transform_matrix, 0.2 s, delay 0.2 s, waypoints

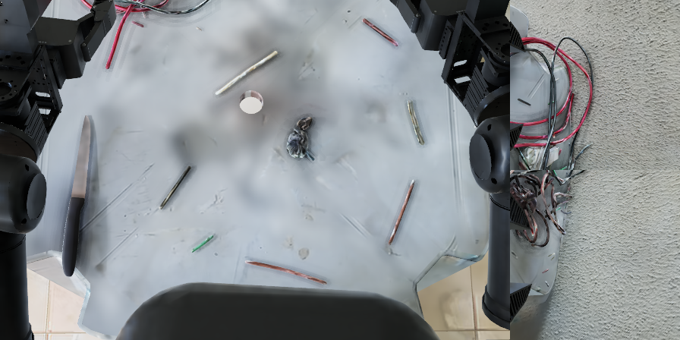R 564 -216 141, 87 24 -42, 24 -97 -6, 50. L 534 221 124, 89 -14 -42, -14 -99 4, 65. Camera 138 10 851, 20 -2 -98, -1 -100 2
right matrix: 0.422 0.239 0.875 0.564 0.048 -0.969 0.242 -0.216 0.905 -0.060 -0.420 0.141; gripper: 0.050
left matrix: 0.424 -0.139 0.895 0.534 -0.027 -0.990 -0.141 0.221 0.905 0.036 -0.423 0.124; gripper: 0.065

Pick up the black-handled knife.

right matrix: 0.541 0.308 0.782 0.558 0.100 -0.948 0.303 -0.220 0.835 -0.086 -0.544 0.160; gripper: 0.042
left matrix: 0.552 -0.120 0.825 0.490 -0.042 -0.992 -0.116 0.227 0.833 0.029 -0.553 0.123; gripper: 0.064
